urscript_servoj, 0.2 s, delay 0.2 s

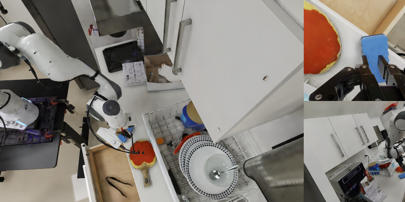R joints 18 36 -35 -115 31 144 -87, 579 -171 70, 2 -2 -100, -76 65 -3, 22. Camera 706 -511 1120, 4 45 -89, 100 -8 0
servoj([0.3112, 0.6261, -0.6026, -2.0090, 0.5490, 2.5109, -1.5222])
rq_move(190)

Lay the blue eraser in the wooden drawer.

servoj([0.3271, 0.5781, -0.5954, -2.0181, 0.5065, 2.4653, -1.5906])
rq_move(191)
